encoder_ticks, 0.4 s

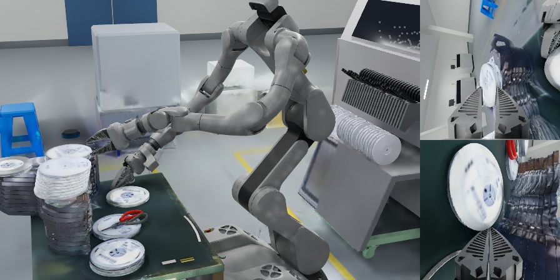R joints -49 -36 -34 -86 -58 -10 12, 618 -197 14, 81 20 -55, 51 23 83, 0. L joints 13 21 54 -83 49 4 -27, 713 -130 238, 68 -59 -43, -33 28 -90, 39. Base. Camera 1116 1725 939, -42 -84 -34, -90 45 0
1494,1634,1660,1072,1386,1935,2188,0,2200,2288,2663,1104,2608,2093,1740,39,0,0,2048

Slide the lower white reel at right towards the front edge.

1493,1630,1661,1064,1382,1934,2196,0,2232,2323,2652,1037,2610,2115,1728,50,0,0,2048
